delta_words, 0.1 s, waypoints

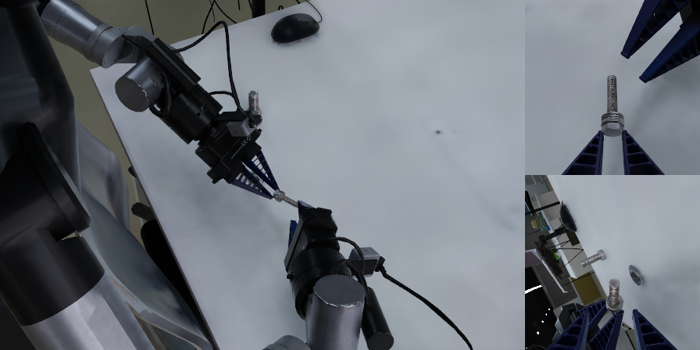R 59 936 638, -5 42 91, -28 87 -41, 37. L 16 952 698, 73 48 -48, -55 0 -83, 18. Camera 1038, 0 79 61, 100 0 0

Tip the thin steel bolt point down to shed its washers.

R left 1 up 11 near 31 tipaway 0 open 1 L right 2 down 17 ccw 1 tipright 1 close 18
